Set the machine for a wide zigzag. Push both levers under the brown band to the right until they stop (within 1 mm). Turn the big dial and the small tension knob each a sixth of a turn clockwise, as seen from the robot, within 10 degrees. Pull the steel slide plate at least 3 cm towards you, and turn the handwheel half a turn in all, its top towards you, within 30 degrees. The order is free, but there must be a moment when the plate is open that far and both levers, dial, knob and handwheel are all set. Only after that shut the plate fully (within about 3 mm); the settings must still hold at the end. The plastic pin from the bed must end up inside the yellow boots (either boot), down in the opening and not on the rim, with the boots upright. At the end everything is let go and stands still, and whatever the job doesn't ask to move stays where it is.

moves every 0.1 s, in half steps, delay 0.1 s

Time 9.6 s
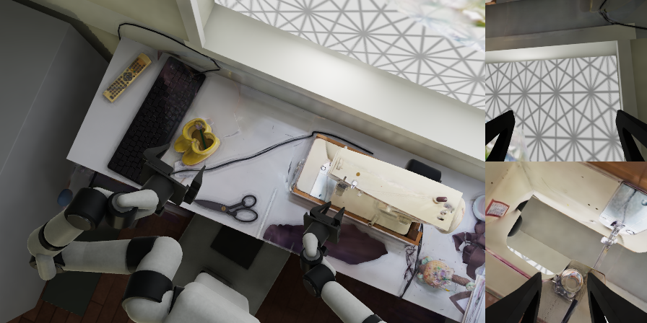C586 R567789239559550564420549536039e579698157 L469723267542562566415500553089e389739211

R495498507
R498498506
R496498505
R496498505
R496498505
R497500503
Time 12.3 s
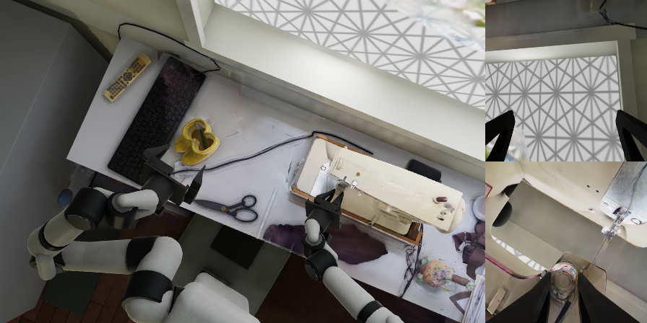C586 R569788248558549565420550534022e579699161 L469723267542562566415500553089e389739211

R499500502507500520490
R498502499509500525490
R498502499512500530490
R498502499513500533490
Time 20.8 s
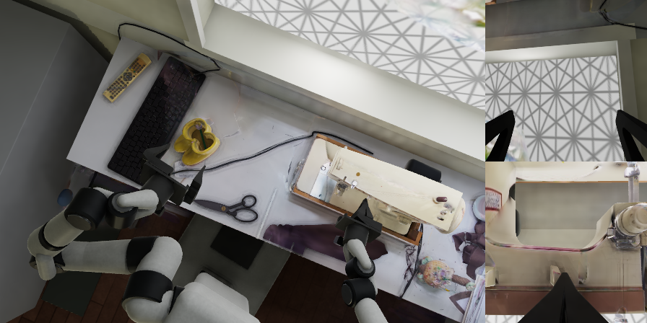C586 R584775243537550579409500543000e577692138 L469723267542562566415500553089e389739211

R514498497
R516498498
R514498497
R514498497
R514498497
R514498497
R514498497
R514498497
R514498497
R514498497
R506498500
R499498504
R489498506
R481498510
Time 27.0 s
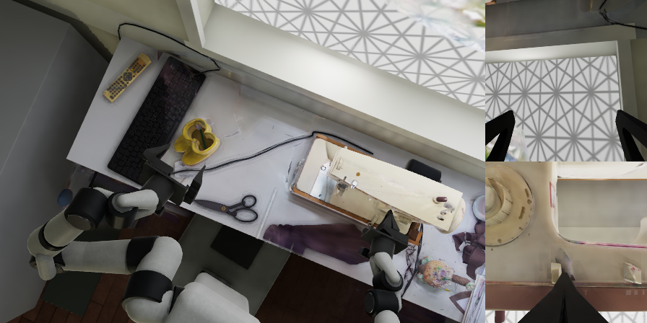C586 R600774236537549579409500542000e575690133 L469723267542562566415500553089e389739211

R481504503
R478504502
R473506498
R472506484
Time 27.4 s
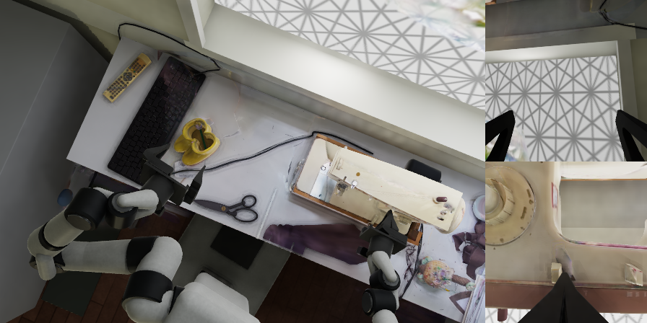C586 R600775235540550577411501546000e575690133 L469723267542562566415500553089e389739211

R469504475
R474500473
R477500471501496503500
R488506471495496507500
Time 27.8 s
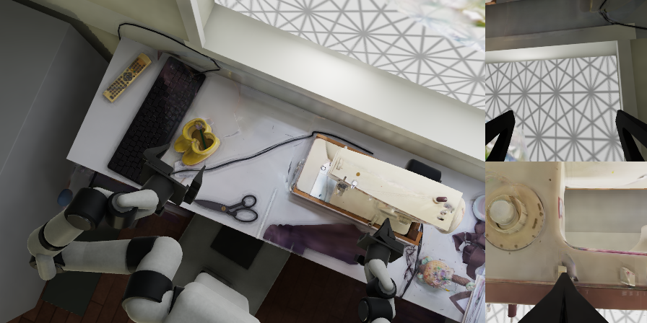C586 R598776228541551576411502546000e573689130 L469723267542562566415500553089e389739211

R497510475493496508500
R498510484493496506500
R501510487493496506500
R499510491493496506500
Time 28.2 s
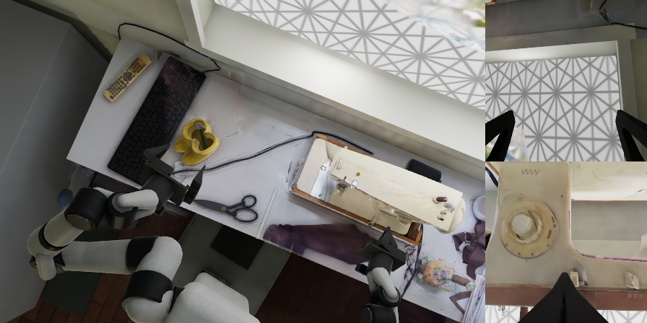C586 R600778223538556574411501545000e572688127 L469723267542562566415500553089e389739211

R500506494495498502500
R496504499497498503500
R496504499498496506500
R496504499499496504500
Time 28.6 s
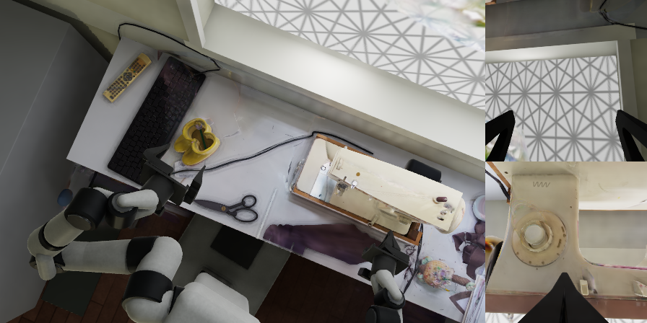C586 R602779221537559572411501545000e571687127 L469723267542562566415500553089e389739211

R497504497497498503500
R492506499497496503500
R492500503
R489498506
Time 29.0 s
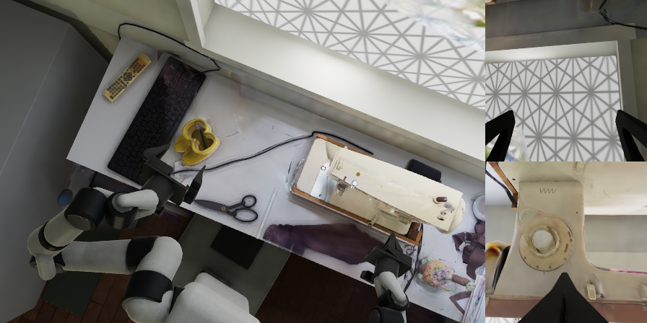C586 R604780219537561570411502546000e571687126 L469723267542562566415500553089e389739211

R486498509
R486500509
R486500509
R486500507
R491500505
R492500503
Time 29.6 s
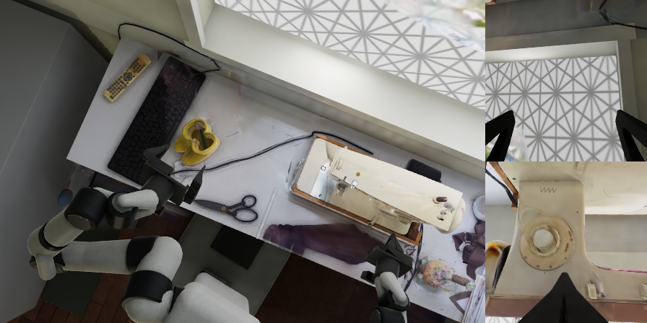C586 R603780220536561570411501545000e571687126 L469723267542562566415500553089e389739211

R492500503
R495502502
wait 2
R514500497501498498500
R528498494500498496500
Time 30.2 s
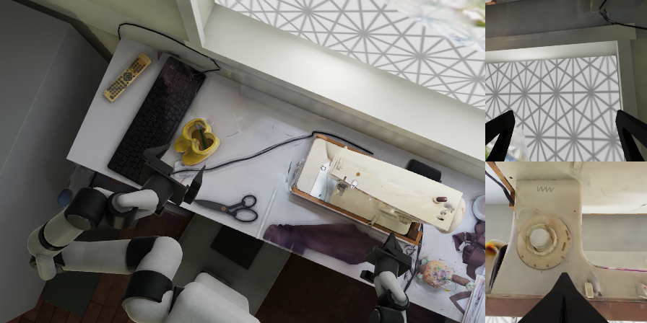C586 R602780220535561571410500544000e571687126 L469723267542562566415500553089e389739211

R556494490502496490500
R571488489503494486500
R551494490502496490500
R546494492502496490500
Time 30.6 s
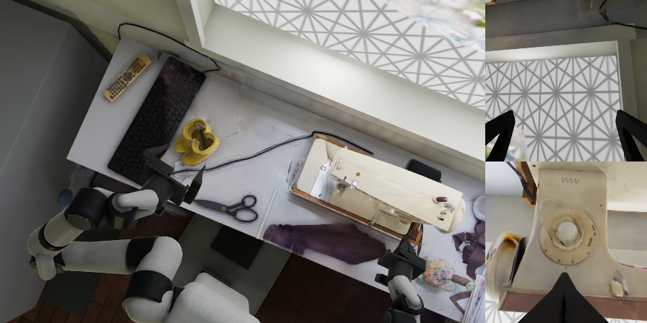C586 R614778217537558572409507542000e572688127 L469723267542562566415500553089e389739211

R558492495504492489500
R566492492503496488500
R561494492502496490500
R559496498504494491500
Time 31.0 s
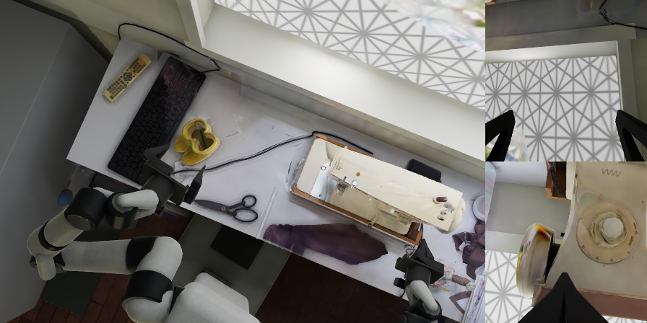C586 R624777216537555575408512537000e574689129 L469723267542562566415500553089e389739211

R562494501504498491500
R548498504
R529500509
R523498507
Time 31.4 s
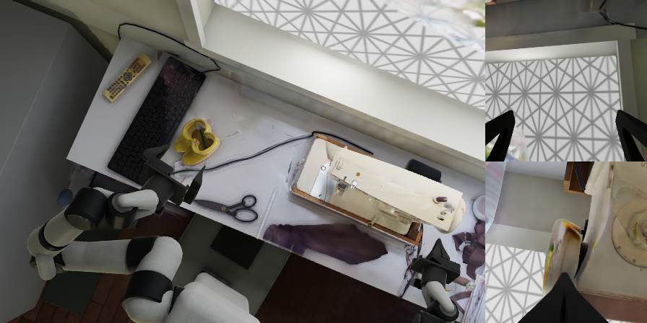C586 R635775217538552576408515536000e576691133 L469723267542562566415500553089e389739211

R515504506
R510506508
R506508511
R509508510
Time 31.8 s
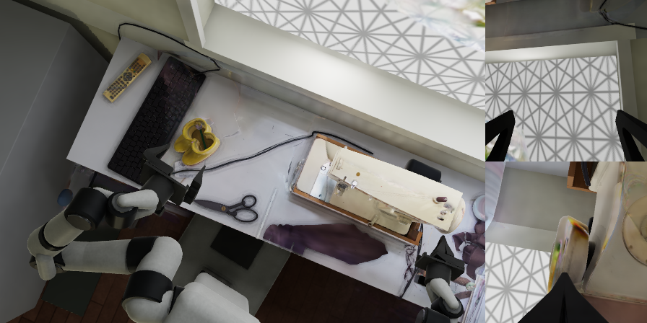C586 R636776219538552577408515536000e577693135 L469723267542562566415500553089e389739211

R510510508503502499500
R508512507
R508516507505500498500
R510514508506502496500
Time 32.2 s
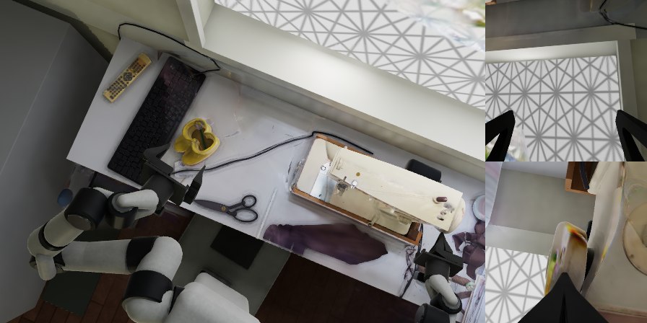C586 R636779221538551577408515535000e578696137 L469723267542562566415500553089e389739211

R511522511509502495500
R515522517511502494500
R516526524514502491500
R518528526517502490500
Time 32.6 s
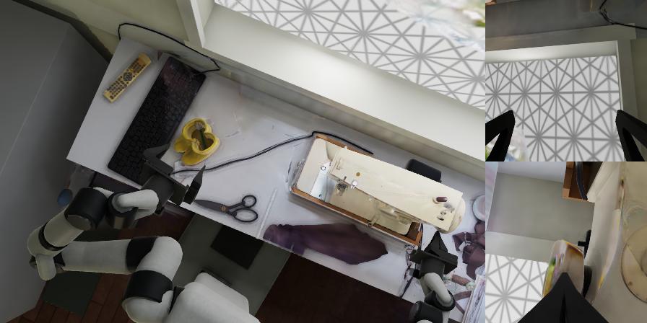C586 R637787222539546580408514536000e580702140 L469723267542562566415500553089e389739211

R519524529517502490500
R519520529514502491500
R514516519512502492500
R512514509509502495500
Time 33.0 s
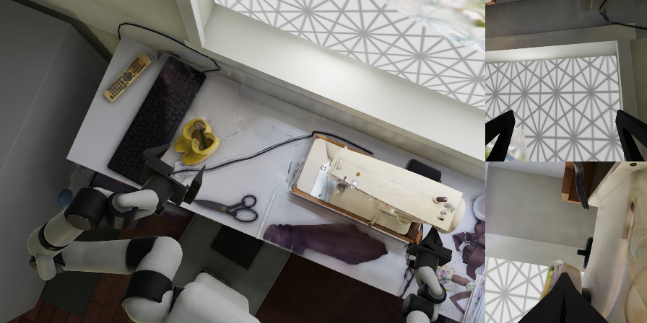C586 R639793226541537583409515538000e582710145 L469723267542562566415500553089e389739211

R507514498
R504514491
R500510485
R498508484498502499500
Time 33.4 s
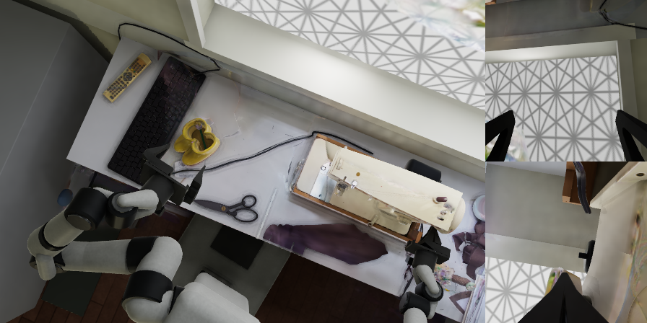C586 R639795226541535584409515538000e582712145 L469723267542562566415500553089e389739211

R494488467493502502500
R484472453488500504500
R498446450487502501500
R507432460488504502500
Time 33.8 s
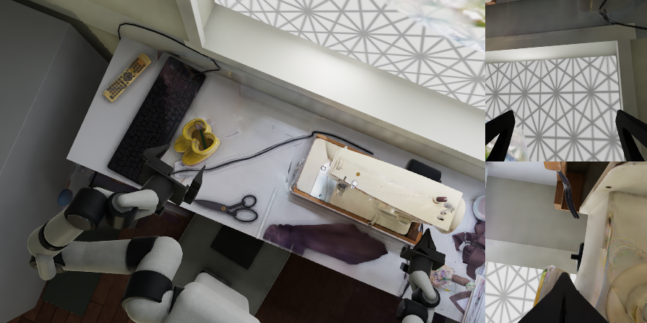C586 R635792220539542582408514537000e581706141 L469723267542562566415500553089e389739211

R505428476488502504500
R504428484488500504500
R510438496493502502500
R513454501495502502500
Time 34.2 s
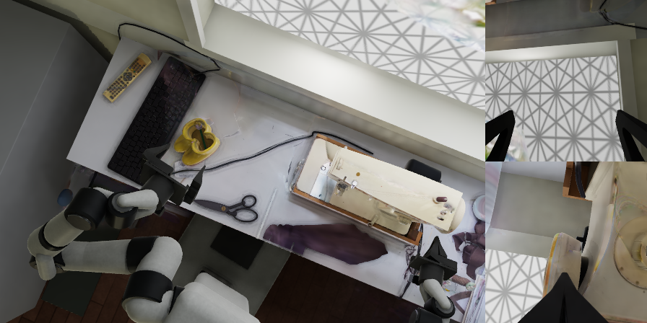C586 R636778218538549578408516536000e578695135 L469723267542562566415500553089e389739211

R507482503
R507494505
R509500510
R510502513
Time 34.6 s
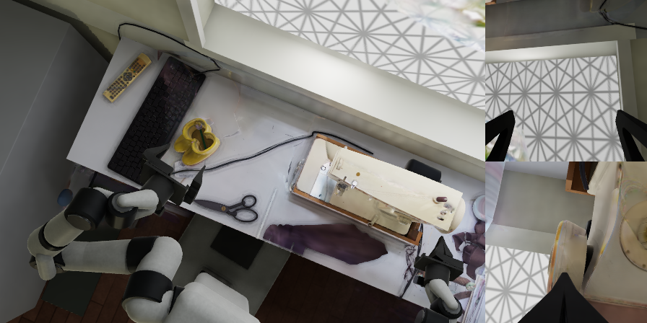C586 R636777218538552577408515535000e577693135 L469723267542562566415500553089e389739211

R510506513
R508512507503502499500
R509518506503502497500
R509520506506502496500
